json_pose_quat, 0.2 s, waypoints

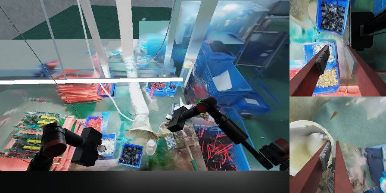R 460 -150 104, 17 40 -90, 89 -46 -4, 6. L 269 208 170, -1 -31 -95, -100 3 -1, 30. Base. Camera 109 -3 817, 64 0 -77, 0 -100 0
{"right": {"position": [0.460, -0.150, 0.104], "rotation": [0.132, -0.836, -0.502, -0.178], "gripper": 0.006}, "left": {"position": [0.269, 0.208, 0.170], "rotation": [0.112, 0.685, -0.711, 0.112], "gripper": 0.030}, "base": [0.000, 0.000, 0.000]}

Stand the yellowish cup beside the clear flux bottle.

{"right": {"position": [0.422, -0.175, 0.104], "rotation": [0.148, -0.829, -0.515, -0.163], "gripper": 0.000}, "left": {"rotation": [0.112, 0.685, -0.711, 0.113]}, "base": [0.000, 0.000, -0.003]}
